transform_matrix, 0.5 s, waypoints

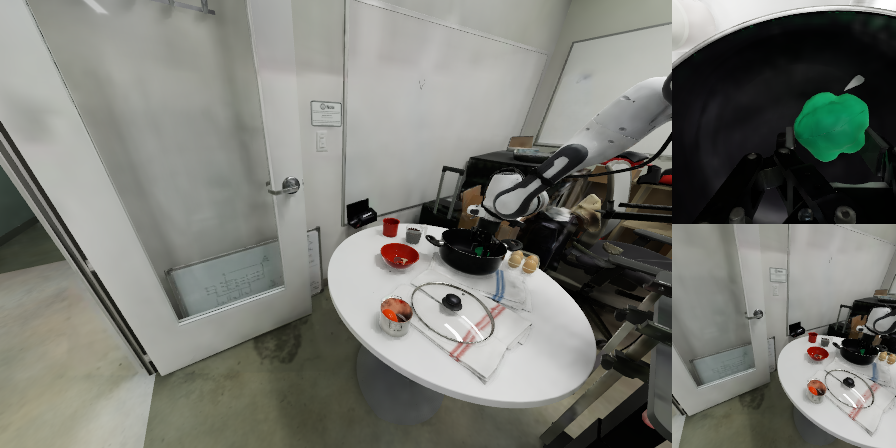R 599 -223 57, -1 2 -100, -86 51 2, 51. Camera 345 728 577, 72 -53 -45, -59 -81 1
matrix: -0.508 -0.862 -0.009 0.599 -0.862 0.507 0.019 -0.223 -0.011 0.018 -1.000 0.057; gripper: 0.051

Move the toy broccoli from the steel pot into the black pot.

matrix: -0.479 -0.878 0.002 0.611 -0.878 0.479 0.003 -0.227 -0.004 -0.001 -1.000 0.039; gripper: 0.010
